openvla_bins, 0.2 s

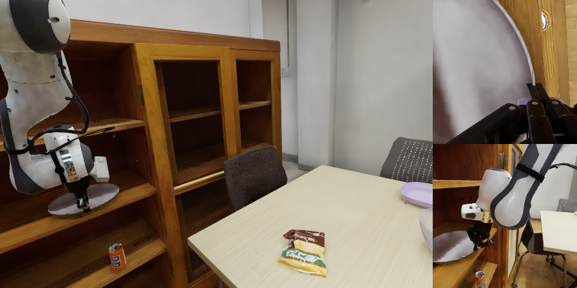R -492 245 802, -8 85 52, 50 49 -72, 4. Camera 466, -10 -97 -23

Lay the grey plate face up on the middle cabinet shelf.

128 128 129 128 128 128 7
